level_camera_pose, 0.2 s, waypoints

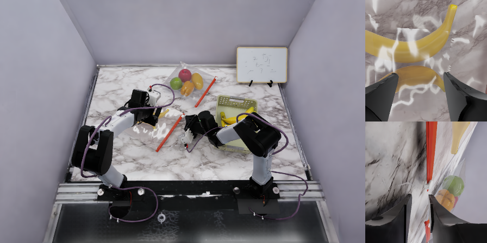R 34 924 524, -72 52 46, -44 -85 28, 26. L -156 891 522, 29 78 56, 89 0 -46, 67. Camera 951, 1 87 49, 100 -1 0
R509731381428552546456415528026 L461723381529578556589500454067

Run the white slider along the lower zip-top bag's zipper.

R506730382426549546459413527025 L460725379527580553589500454066
